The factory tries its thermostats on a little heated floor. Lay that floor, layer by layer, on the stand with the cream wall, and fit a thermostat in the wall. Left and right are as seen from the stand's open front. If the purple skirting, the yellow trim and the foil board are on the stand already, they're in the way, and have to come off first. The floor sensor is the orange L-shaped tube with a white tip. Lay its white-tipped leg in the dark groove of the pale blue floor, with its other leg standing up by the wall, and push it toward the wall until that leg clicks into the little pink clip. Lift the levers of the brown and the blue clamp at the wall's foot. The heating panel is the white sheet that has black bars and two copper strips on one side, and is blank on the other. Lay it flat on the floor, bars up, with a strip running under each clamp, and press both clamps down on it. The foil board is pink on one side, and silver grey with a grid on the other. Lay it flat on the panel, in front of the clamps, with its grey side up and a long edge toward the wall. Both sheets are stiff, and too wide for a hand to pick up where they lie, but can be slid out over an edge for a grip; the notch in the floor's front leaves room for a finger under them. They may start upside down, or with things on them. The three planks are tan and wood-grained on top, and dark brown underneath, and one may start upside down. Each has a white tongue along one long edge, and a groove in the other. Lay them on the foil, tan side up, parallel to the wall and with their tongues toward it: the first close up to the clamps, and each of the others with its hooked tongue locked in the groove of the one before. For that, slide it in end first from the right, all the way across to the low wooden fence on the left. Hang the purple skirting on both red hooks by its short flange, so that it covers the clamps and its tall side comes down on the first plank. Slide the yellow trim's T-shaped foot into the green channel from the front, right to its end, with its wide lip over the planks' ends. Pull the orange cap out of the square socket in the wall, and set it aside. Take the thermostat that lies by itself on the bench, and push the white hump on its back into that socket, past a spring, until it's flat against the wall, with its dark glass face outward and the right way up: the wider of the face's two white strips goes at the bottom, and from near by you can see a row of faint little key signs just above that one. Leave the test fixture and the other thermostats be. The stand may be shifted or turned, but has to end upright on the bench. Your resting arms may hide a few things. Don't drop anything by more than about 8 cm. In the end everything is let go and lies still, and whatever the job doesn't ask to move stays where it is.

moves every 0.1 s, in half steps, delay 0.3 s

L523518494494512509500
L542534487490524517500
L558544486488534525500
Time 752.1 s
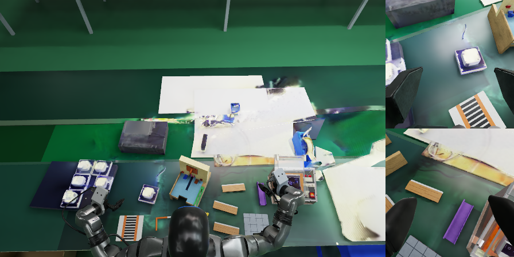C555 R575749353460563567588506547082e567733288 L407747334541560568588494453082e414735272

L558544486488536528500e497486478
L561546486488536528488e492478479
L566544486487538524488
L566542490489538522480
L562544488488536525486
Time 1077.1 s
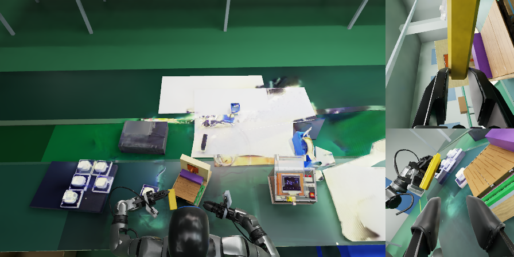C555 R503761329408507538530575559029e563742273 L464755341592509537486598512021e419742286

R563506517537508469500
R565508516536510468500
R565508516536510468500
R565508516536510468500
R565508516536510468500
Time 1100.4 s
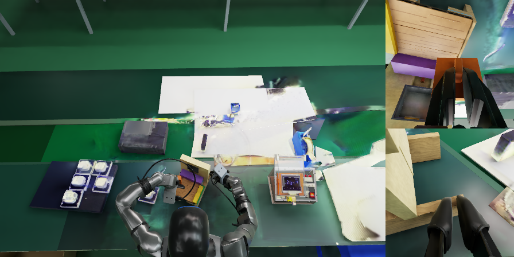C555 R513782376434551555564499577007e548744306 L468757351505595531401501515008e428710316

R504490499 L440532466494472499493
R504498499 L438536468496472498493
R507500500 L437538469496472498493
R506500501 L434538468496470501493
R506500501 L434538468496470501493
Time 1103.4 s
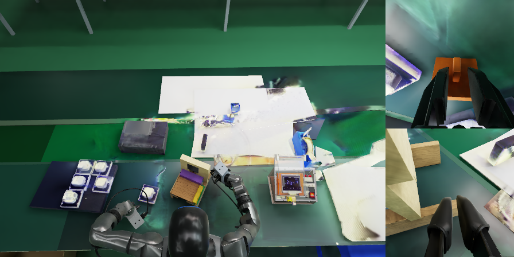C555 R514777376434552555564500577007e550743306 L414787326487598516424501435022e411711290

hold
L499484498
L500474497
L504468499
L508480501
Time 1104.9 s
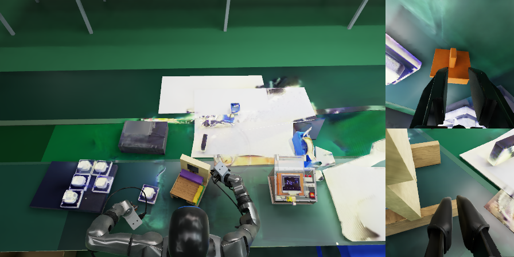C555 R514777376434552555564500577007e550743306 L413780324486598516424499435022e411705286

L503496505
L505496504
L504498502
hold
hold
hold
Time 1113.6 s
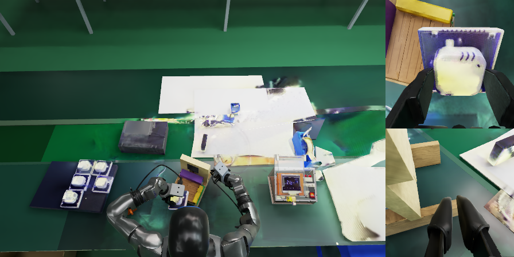C555 R514777376434552555564500577007e550743306 L474761333544589492483500401051e421716309

R514478461520474493500 L525482494499502488490
R509472450528466490500 L512486496
R499470454530464491500 L511486495
R493468459531464493516 L510486498501504494490
R492472461530464491516 L510486498501504494490
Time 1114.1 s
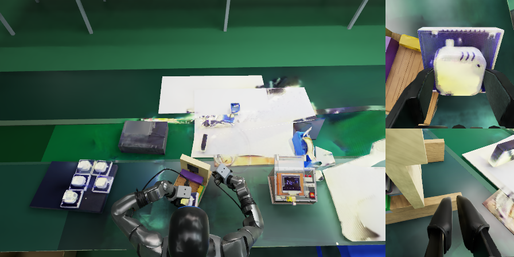C555 R516775372431550552557493582007e553743303 L484760330556582491485500401051e423720311

R491474462530464491524 L508488497502504496490
R489476464530466491517 L507490495
R488478462529466492508 L503494498
R488480462528466490500
R489480464528466490500
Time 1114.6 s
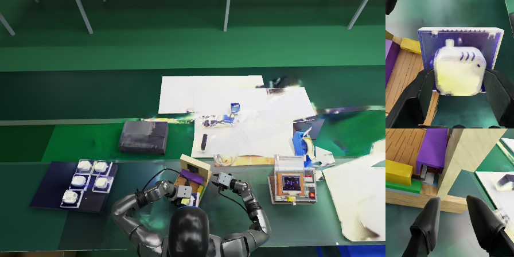C555 R515769363422545543532470590034e559741297 L485759330558581491484501401051e423720311

R489482464529466489500
R489482464529466489500
R491484462528466490500
R490484461528466490500
R489484464528466490500
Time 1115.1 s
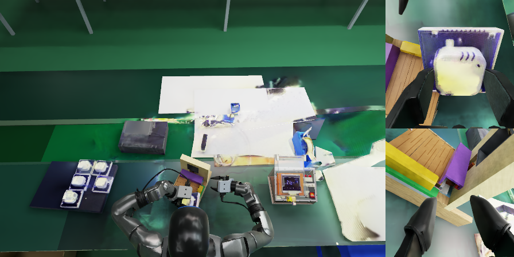C555 R511765355415543530505449586038e560740296 L486759330558581491483501401051e423720311

R489482464528466490500
R488482465528466490500
R489482464528466490500
R490482465529466489500
R490482465529466489500
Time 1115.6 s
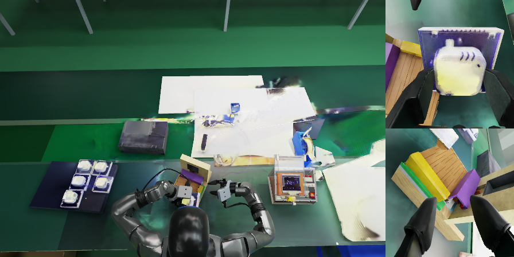C555 R508761347412545516479433572038e561738296 L486759330558581491483501401051e423720311

R489482466529466492500
R489482466528466490500
R490482465528466490500
R494490477518478495500
R495492479514482495500
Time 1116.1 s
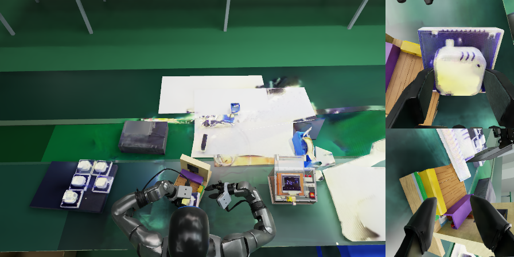C555 R505756339413549503458422547038e562737298 L486759330558581491483501401051e423720311

R493490480514482495500
R492488479515480494500
R497494485509488496500
R498498487508490497500
R498498487508490497500
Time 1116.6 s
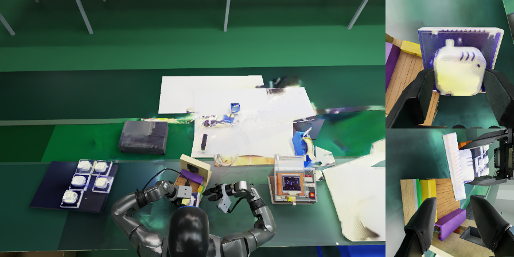C555 R503753334416554494447419525038e562735299 L486759330558581491484501401051e423720311

R497494485509486496500
R495492486510486498500
R495494486509488496500
R499498491504494499500
R499500496
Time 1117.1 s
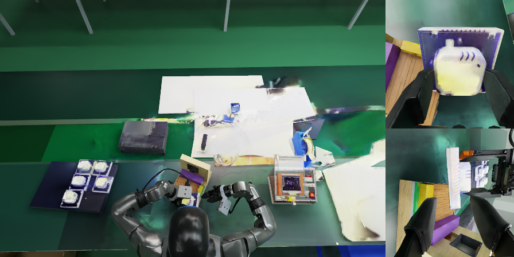C555 R502752331418557491442419513038e562734300 L486759330558581491484501401051e423720311

hold
hold
hold
hold
R488510501497502500500
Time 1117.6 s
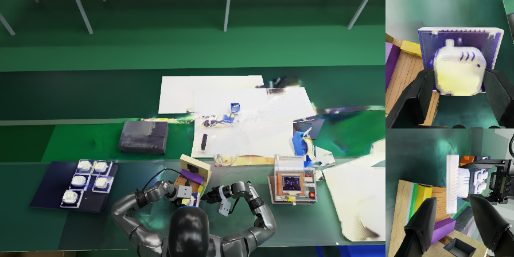C555 R501751329420558489441420506038e562734300 L486759330558581491484501401051e423720311

R477518499494500499500
R472522498
R476520497495500496500
R481516497
R483514497
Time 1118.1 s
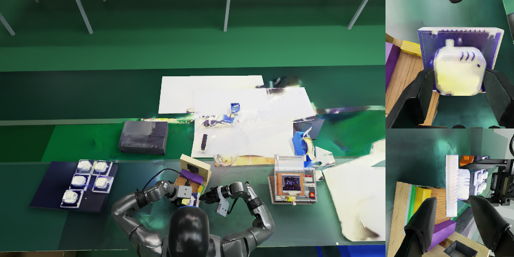C555 R499753329419558489441419508038e561736301 L486759330558581491484501401051e423720311

R485512496
R485512496
R485512496
R487512495
R492510496
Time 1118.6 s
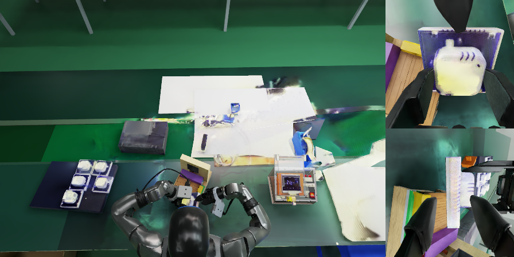C555 R495756329420559488440420509038e558738302 L486759330558581491484501401051e423720311

R495506496
R497504495500498500461
R497502495500498500461
R497502495498500501477
R498502497498500501484
